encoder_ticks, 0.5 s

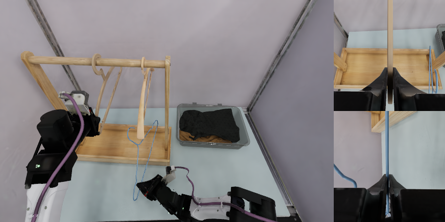R joints 70 107 49 39 26 83, 205 162 117, 69 66 -28, -1 -38 -93, 4. L joints 1 68 91 -39 6 1, 346 304 419, 96 -8 -26, -8 -100 2, 8. Camera -44 53 887, 67 -2 -74, -2 -100 1
2848,3269,2610,2497,2346,2994,4,2060,2823,3088,1605,2116,2063,8

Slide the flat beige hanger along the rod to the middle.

2848,3269,2610,2497,2346,2994,0,2059,2811,3088,1598,2129,2065,0
